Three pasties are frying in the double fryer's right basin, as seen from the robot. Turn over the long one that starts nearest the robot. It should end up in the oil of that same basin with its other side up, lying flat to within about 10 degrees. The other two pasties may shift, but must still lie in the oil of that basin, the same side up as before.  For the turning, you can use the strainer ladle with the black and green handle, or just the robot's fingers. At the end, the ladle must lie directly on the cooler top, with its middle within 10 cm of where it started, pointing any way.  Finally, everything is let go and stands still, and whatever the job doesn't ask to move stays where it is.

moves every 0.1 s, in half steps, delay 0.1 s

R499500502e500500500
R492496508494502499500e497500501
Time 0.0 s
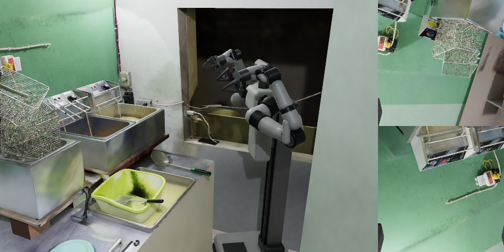C520 R520591751407537491498472404089e597639800 L535589627406534489521529407089e616639593

R487492514487504499500e494502499
R478486521481508498500e491502500
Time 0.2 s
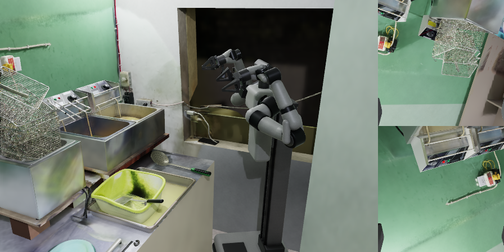C520 R519592751408537491497470405089e596639800 L535589627406534489521529407089e616639593

R472480529477510498500e487502501
R467482536470512498500e484504502
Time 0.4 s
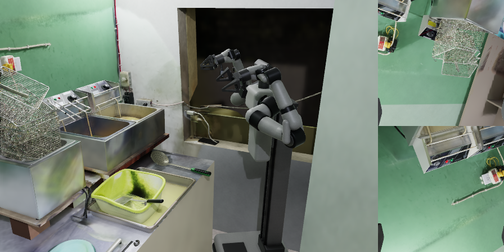C520 R517591753408538491494464407089e595640800 L535589627406534489521529407089e616639593

R461478544466514498500e482508501
R457478549462514496500e478506499
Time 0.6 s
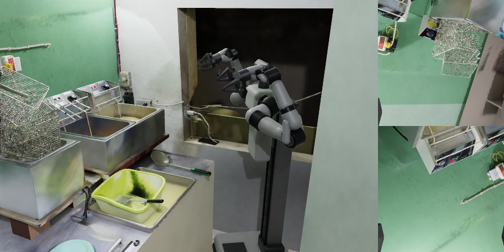C520 R513590757408539491490454412089e594640800 L535589627406534489521529407089e616639593

R451480551459514495500e476506500
R448482554455516493500e472508499
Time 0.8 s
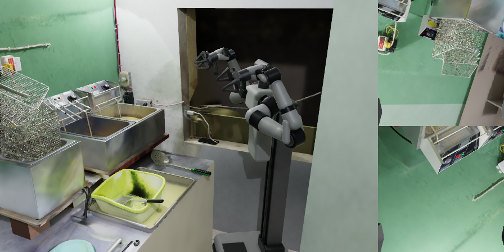C520 R508589762409540490484444419089e592641800 L535589627406534489521529407089e616639593

R443488551453516492500e468508499
R438492551451516492500e466508498
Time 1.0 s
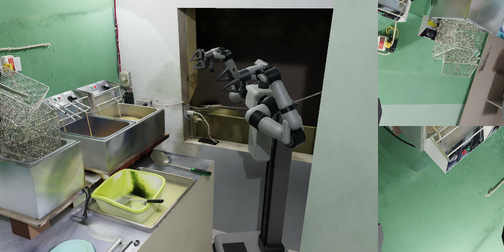C520 R504588765409541488480435427089e590642800 L535589627406534489521529407089e616639593

R437496549449516491500e462506496
R433502543450514489500e459506495
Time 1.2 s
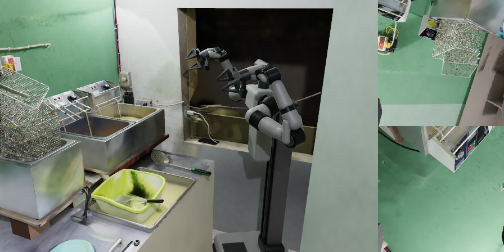C520 R496589771411543486472422444089e585643800 L535589627406534489521529407089e616639593

R429508532451514487500e455502493
R427512522450514485500e453500492
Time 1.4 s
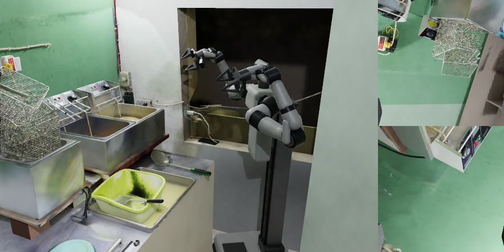C520 R488591775413545482465416459089e581643799 L535589627406534489521529407089e616639593

R426514509453512484500e450498489
R425520496455510483500e447496486
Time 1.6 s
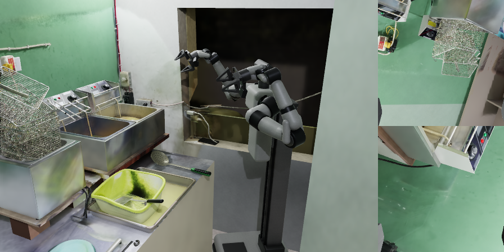C520 R481594776415548478457413476089e576644798 L535589627406534489521529407089e616639593

R427524481459508480500e448494484
R431524468461508479500e446490483
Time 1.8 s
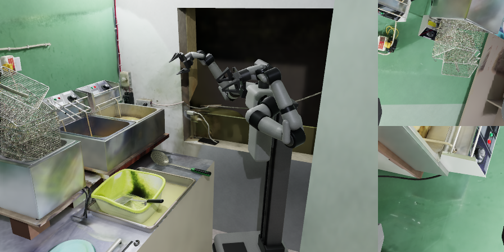C520 R473598774418551473450414490089e571643797 L535589627406534489521529407089e616639593

R437524455464508478500e447486481
R441526441468506477500e449484477
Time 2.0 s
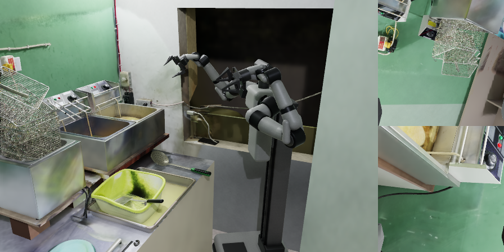C520 R466602770422554468442419502089e566642795 L535589627406534489521529407089e616639593

R447528433473506477500e450480476
R454526425479506478500e450478474
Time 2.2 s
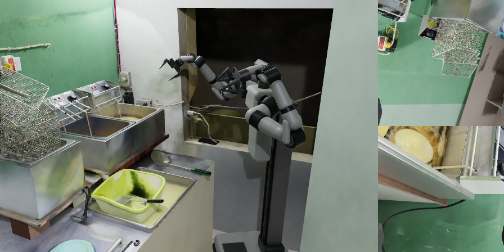C520 R460606763427558463435425511089e561641793 L535589627406534489521529407089e616639593

R462522418484506478500e453474473
R471522413485504478500e456472472
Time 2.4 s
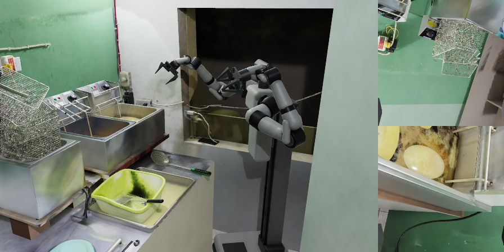C520 R456610755432562460428432517089e556639790 L535589627406534489521529407089e616639593

R481520415489504480500e460472472
R485520419495504482500e464472473
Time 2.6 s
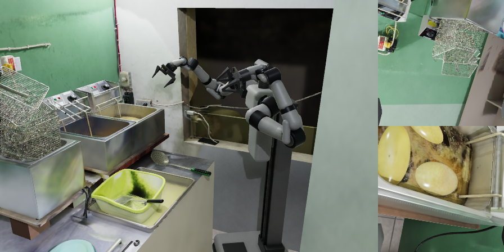C520 R453614745438566458423440520089e552637787 L535589627406534489521529407089e616639593

R493520422496504483500e468472473
R497518427498504484500e472472475
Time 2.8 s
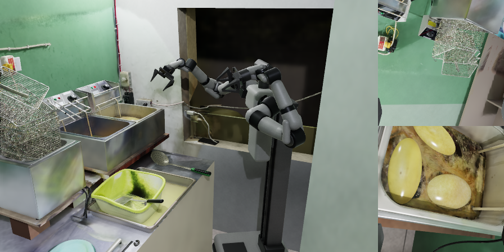C520 R452616738441568457420444521089e549635785 L535589627406534489521529407089e616639593

R502516435501506487500e476472476
R503514443502506490500e479474478
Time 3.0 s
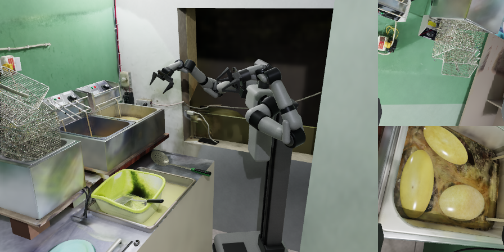C520 R452619730445572457417449522089e546632783 L535589627406534489521529407089e616639593

R506510452503504493500e482478481
R504508462502504495500e486480483
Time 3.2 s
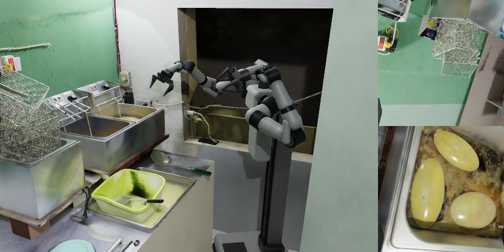C520 R453622724448575458414453522089e544630780 L535589627406534489521529407089e616639593

R503506473502506495500e489484486
R501506483503506497500e491488490
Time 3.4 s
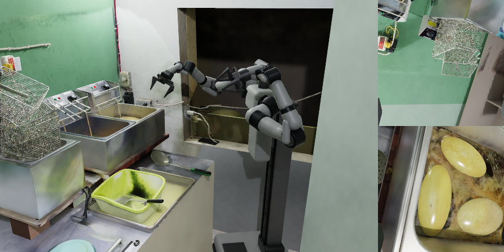C520 R454623719450577459413455522089e543628779 L535589627406534489521529407089e616639593

R501502492e496492494
Re498496499
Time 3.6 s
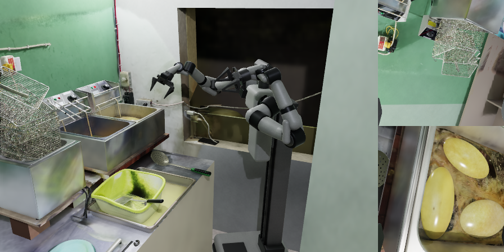C520 R455624716450578461413456522089e542627777 L535589627406534489521529407089e616639593

R498498505
R498498505
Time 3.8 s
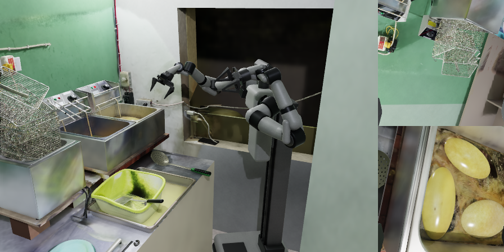C520 R455624716451578461413456522089e542627777 L535589627406534489521529407089e616639593

R498498505
R498500504
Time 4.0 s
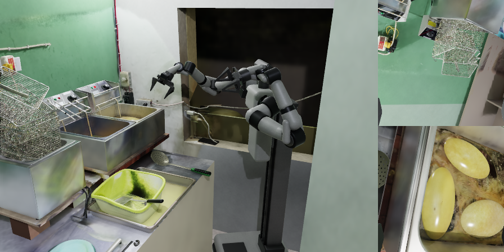C520 R455624716450578461413456523089e542627777 L535589627406534489521529407089e616639593

hold
hold
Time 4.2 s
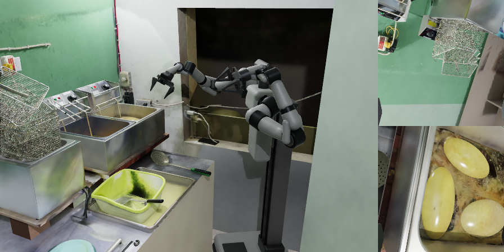C520 R455624716450578461413456523089e542626777 L535589627406534489521529407089e616639593

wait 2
R483526504499504488490
R465550504499508478490
R467552501499506478494
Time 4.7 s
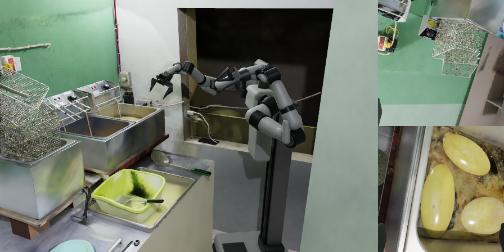C520 R452626718452580463412459526082e541626776 L535589627406534489521529407089e616639593

R472550494497504477491e483474473
R467548494497504477491e481466468
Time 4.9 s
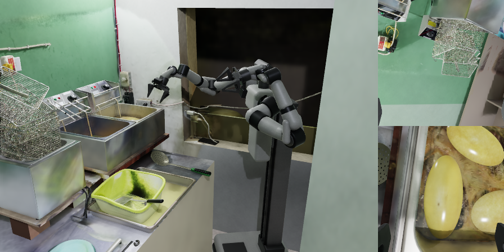C520 R449633718459584464410468529077e539625773 L535589627406534489521529407089e616639593

R468538499500504480495
R467540494498504479491
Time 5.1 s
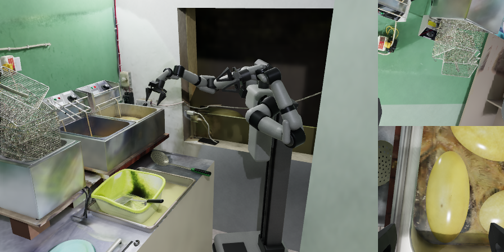C520 R445638719465587465408475532069e537622770 L535589627406534489521529407089e616639593

R469544491498504479491
R472544490498502479494
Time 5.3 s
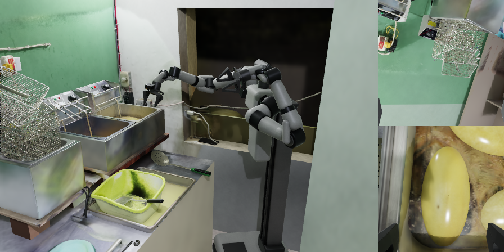C520 R441643720469589466408482534063e535620766 L535589627406534489521529407089e616639593

R487526485497498488500e488476468
R490516487498498490490e491470472
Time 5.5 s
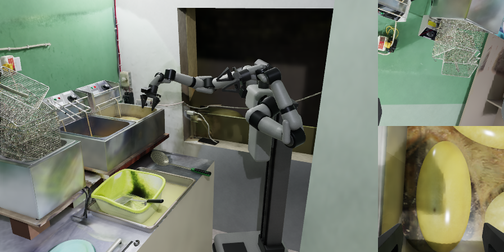C520 R439648720475591466407488536059e533619762 L535589627406534489521529407089e616639593

R485512494500500491490
R482516501500504491495
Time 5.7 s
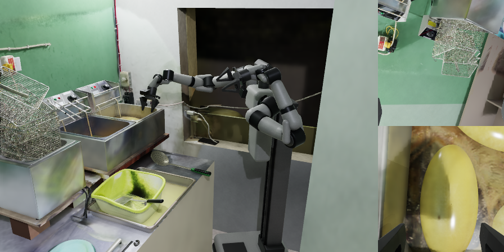C520 R439649718478591465407491535055e533617760 L535589627406534489521529407089e616639593

R490516487497500492500
R494512484497498492500
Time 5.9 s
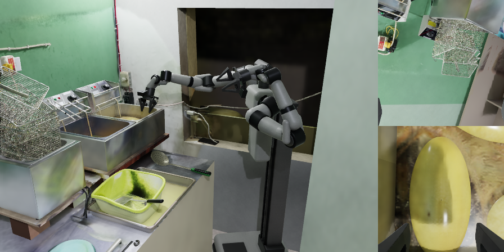C520 R436652720480592467408494538049e531615756 L535589627406534489521529407089e616639593

R493508490498498495500e496476470
R495506491498498495500e496474470
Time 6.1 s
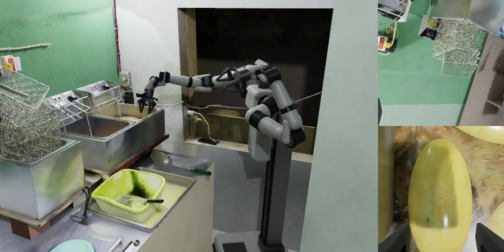C520 R435653720482592466408496539049e531614753 L535589627406534489521529407089e616639593

R492504492500498496500
R491506490498498495500
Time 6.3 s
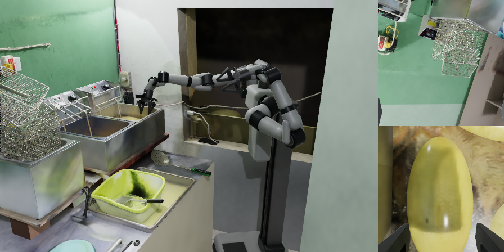C520 R435654720483593466408498539049e530612751 L535589627406534489521529407089e616639593

R497504488497498497500
R502502486
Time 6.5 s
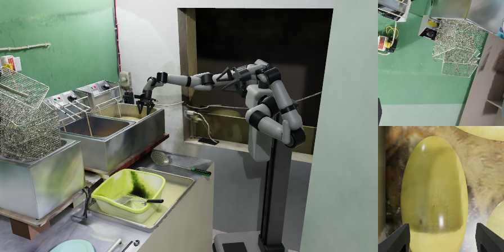C520 R433655720484593467408499540049e530611747 L535589627406534489521529407089e616639593

R502500490e501492494
R501500492e501492494
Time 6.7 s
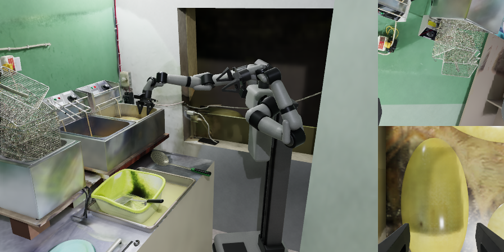C520 R433655720484593466408499540049e530611747 L535589627406534489521529407089e616639593

R500498496
R500498496
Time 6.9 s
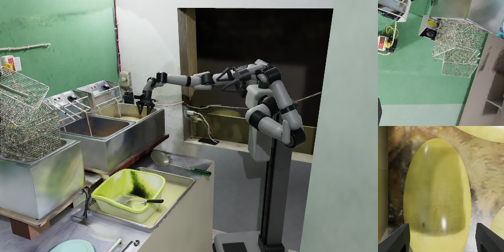C520 R434655720485593466408500540049e530610746 L535589627406534489521529407089e616639593

R501500494
hold
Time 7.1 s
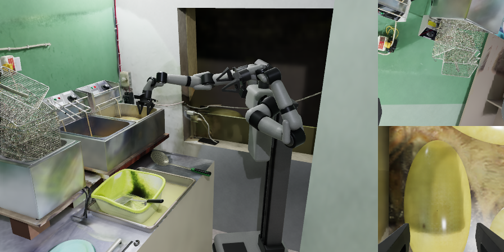C520 R433655719485593466408499539049e530610746 L535589627406534489521529407089e616639593

hold
hold
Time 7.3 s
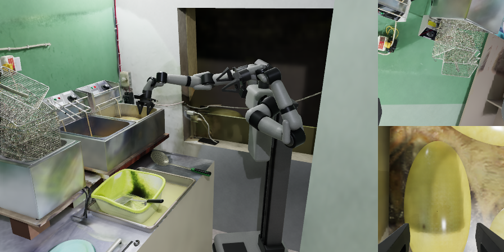C520 R433655719485593466408499539049e530610746 L535589627406534489521529407089e616639593

hold
hold
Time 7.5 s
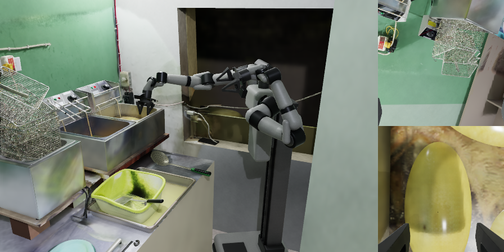C520 R434655719485593466408499539049e530610746 L535589627406534489521529407089e616639593

R500522489
R499544478
R502562481
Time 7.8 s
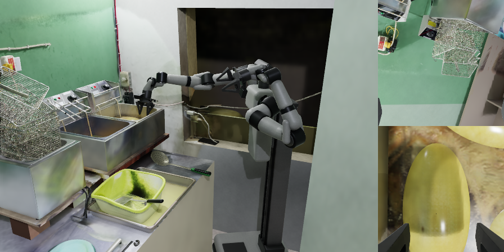C520 R433656718484593466408499539049e529611746 L535589627406534489521529407089e616639593

R505570489
R502548501
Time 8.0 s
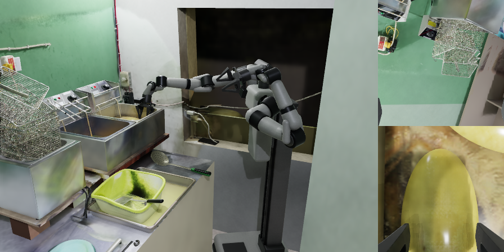C520 R433661716484593466408499539049e529613745 L535589627406534489521529407089e616639593

R501530503
R493516506496500500500
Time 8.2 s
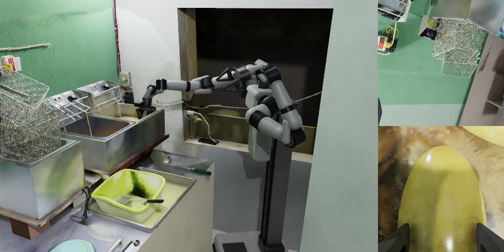C520 R433666716485593465408499539049e529615746 L535589627406534489521529407089e616639593

R487514510493500501500
R484514512493502501500
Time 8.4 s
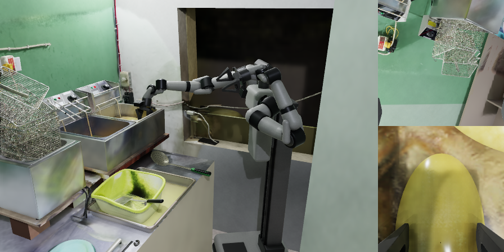C520 R432666716484591463408499538050e529616745 L535589627406534489521529407089e616639593

R484512512493502501500
R493508510
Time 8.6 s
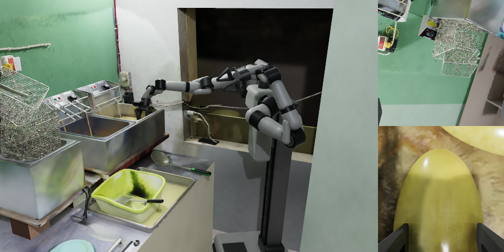C520 R430666717482590460408499539050e528616744 L535589627406534489521529407089e616639593

R502504505
R504482502
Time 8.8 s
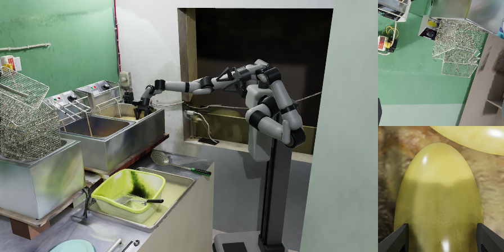C520 R429666717481589459408499539050e528615743 L535589627406534489521529407089e616639593

R504462502
R504452500493498501518
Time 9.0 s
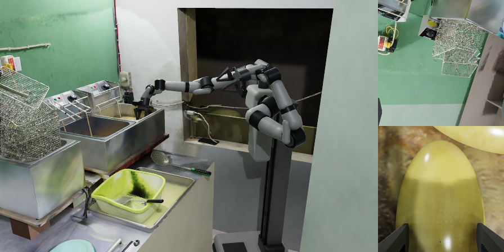C520 R429665718482590459408500539050e528615743 L535589627406534489521529407089e616639593

R502446496486496507518
R501454507483498508529e511488540
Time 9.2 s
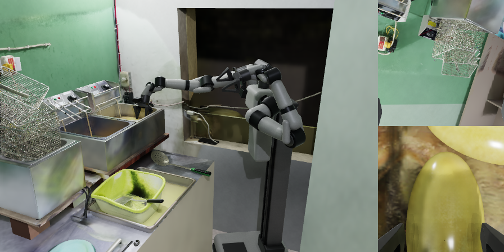C520 R430661716483589457407500538056e528613743 L535589627406534489521529407089e616639593

R498458519484502506519e509490539
R499476517492502503511
